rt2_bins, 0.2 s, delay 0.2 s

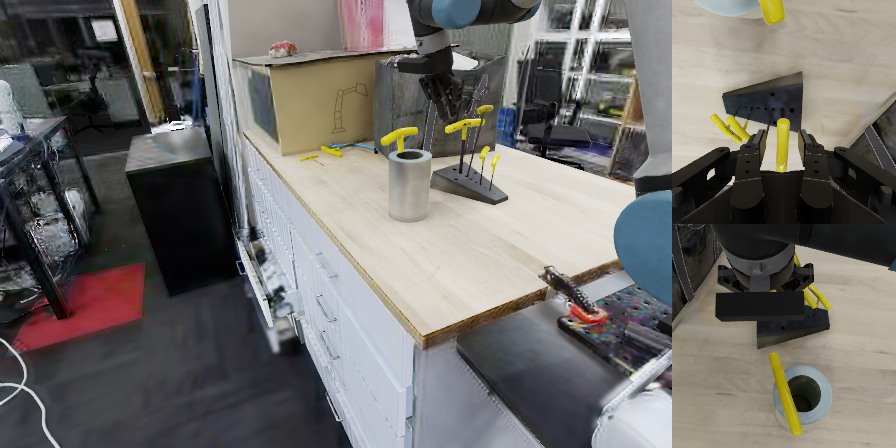R 676 -65 229, 2 -32 -95, 100 8 -1, 34. Camera -100 571 440, 82 -33 -48, -40 -91 -7

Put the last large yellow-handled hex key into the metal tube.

0 128 128 128 128 128 129 153
